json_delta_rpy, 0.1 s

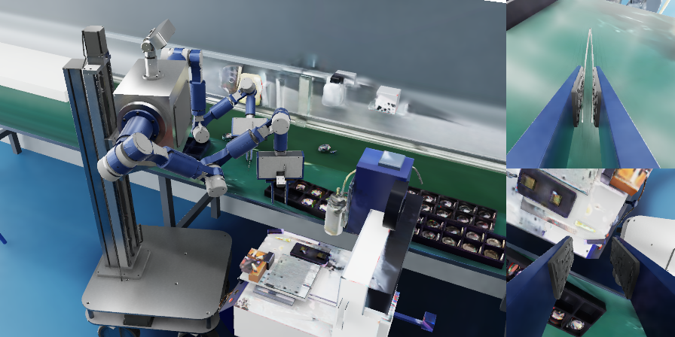R 437 -138 198, 2 -13 -99, -99 -12 0, 38. L 286 284 83, 5 -76 -65, -100 -7 0, 9. Camera 496 -1560 1296, -9 82 -56, 99 10 0

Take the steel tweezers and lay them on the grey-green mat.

{"left": {"position": {"x": 0.0, "y": 0.2, "z": -3.7}, "grip": 0.00}}
